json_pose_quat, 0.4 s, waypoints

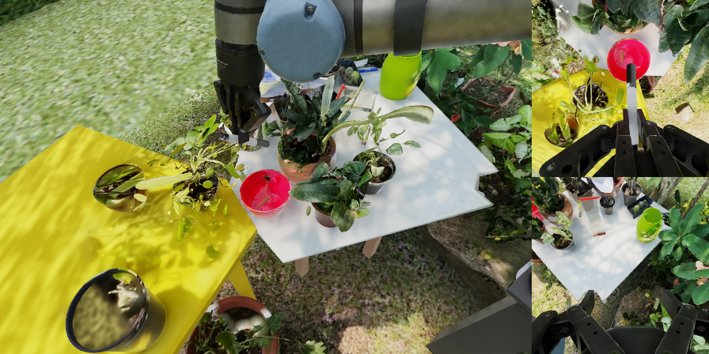R 314 43 367, 45 22 -87, 43 -90 0, 88. L 532 685 280, -3 22 -97, -99 -12 0, 14. Camera 153 822 659, 56 -25 -79, -54 -84 -11
{"right": {"position": [0.314, 0.043, 0.367], "rotation": [0.058, -0.943, -0.211, -0.251], "gripper": 0.088}, "left": {"position": [0.532, 0.685, 0.280], "rotation": [0.075, -0.744, 0.658, 0.086], "gripper": 0.014}}

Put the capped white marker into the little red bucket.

{"right": {"position": [0.314, 0.042, 0.367], "rotation": [0.057, -0.943, -0.211, -0.251], "gripper": 0.087}, "left": {"position": [0.536, 0.686, 0.121], "rotation": [0.074, -0.744, 0.658, 0.087], "gripper": 0.000}}
